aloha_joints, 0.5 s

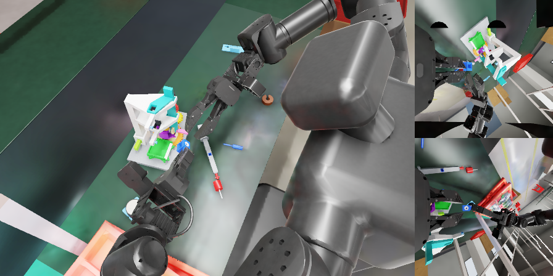R joints -58 -79 88 -123 -5 -18 18, 349 -58 186, 22 86 -46, 68 21 70, 31. L joints -44 73 -68 -131 108 23 2, 333 13 181, 21 -86 -47, -52 -51 69, 8. Camera 101 321 886, 25 -46 -85, -88 -47 0
[-0.766, 1.273, -1.182, -2.292, 1.880, 0.394, 0.042, 0.07, -1.019, -1.377, 1.540, -2.154, -0.094, -0.316, 0.318, 0.29]

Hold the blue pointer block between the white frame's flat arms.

[-0.766, 1.273, -1.182, -2.292, 1.880, 0.394, 0.042, 0.00, -1.025, -1.419, 1.535, -2.157, -0.109, -0.353, 0.332, 0.30]
